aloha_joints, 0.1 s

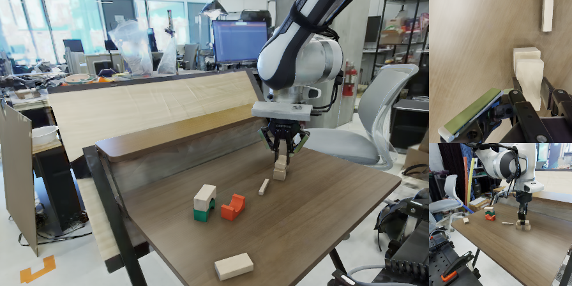R joints -6 47 -4 -94 4 141 50, 668 -109 48, -1 1 -100, 88 48 0, 28. Camera 227 426 369, 77 -53 -37, -58 -81 -4
[-0.100, 0.817, -0.073, -1.645, 0.074, 2.469, 0.865, 0.31]

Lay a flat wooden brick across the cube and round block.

[-0.097, 0.821, -0.075, -1.646, 0.071, 2.482, 0.869, 0.52]
